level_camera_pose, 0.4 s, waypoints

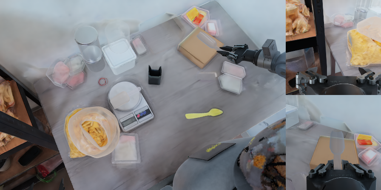R 357 852 563, -62 55 56, 62 -9 78, 20. L -344 847 2, -12 60 79, 99 0 14, 103. Camera 951, 0 93 37, 100 0 0
R589713391438555556562491578020 L414712251488560579599500514103

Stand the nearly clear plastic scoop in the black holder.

R567698403446562557540459582005
